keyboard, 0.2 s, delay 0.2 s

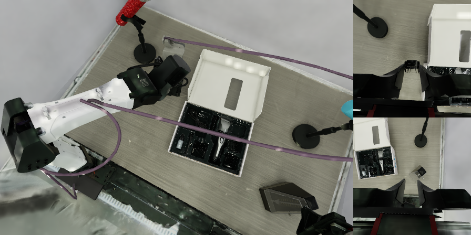R 318 487 -106, 35 65 68, 89 0 -46, 39. L -24 616 295, 20 73 66, 96 0 -29, 45. Camera 770, -1 97 26, 100 1 0

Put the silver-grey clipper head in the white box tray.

L> d24 r4 s13 e8 x4
